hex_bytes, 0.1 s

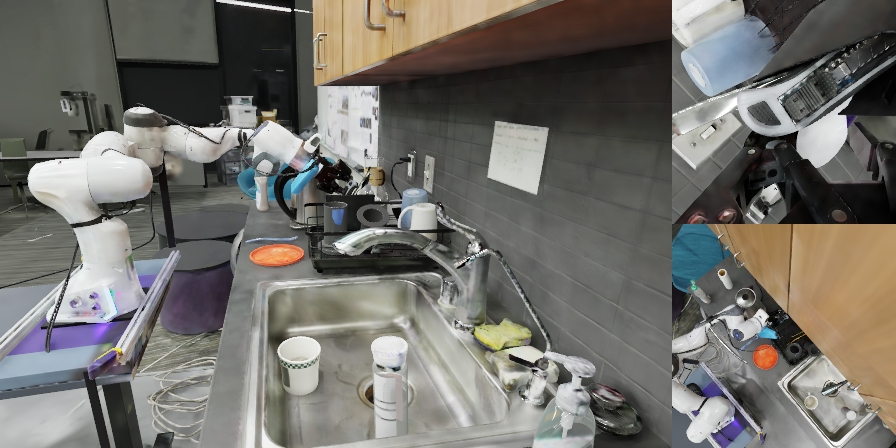R 46 266 1239, 81 57 12, -53 65 54, 51. Camera 556, 0 30 95, 100 1 0

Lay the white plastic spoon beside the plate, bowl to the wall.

8007FC7F58008008006D4
